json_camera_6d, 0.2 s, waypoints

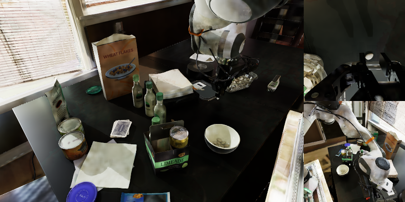R 329 -35 886, 4 81 59, -84 35 -42, 29. Camera 541, -4 -81 -59
{"arm": {"position": [0.329, -0.035, 0.886], "rotation": [0.546, 0.477, -0.689, -0.837, 0.347, -0.423], "gripper": 0.029}}

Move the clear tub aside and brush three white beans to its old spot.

{"arm": {"position": [0.330, -0.027, 0.893], "rotation": [0.547, 0.475, -0.689, -0.836, 0.352, -0.421], "gripper": 0.030}}
